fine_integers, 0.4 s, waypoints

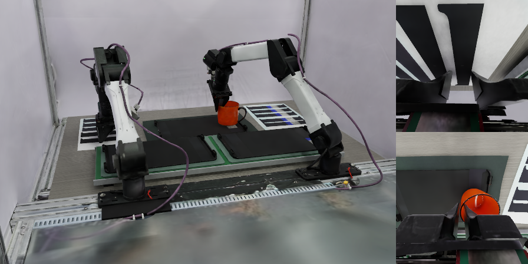R 485 -83 83, 51 -1 -86, 0 -100 1, 13. L 443 389 16, 0 -6 -100, -100 -1 0, 49. Camera -914 343 565, 90 -22 -38, -24 -97 0
48479,-8346,8288,30225,-3,8254,1311,44285,38897,1579,21979,-21800,650,4937

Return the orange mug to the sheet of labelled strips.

48164,-8375,10643,30248,39,8197,0,43984,39081,4517,21907,-21724,607,4220
